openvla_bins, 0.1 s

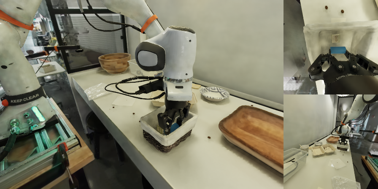R 119 132 521, 4 89 46, 80 -30 51, 59. Camera 405, -5 -89 -46

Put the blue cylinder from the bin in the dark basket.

128 128 128 128 128 128 56
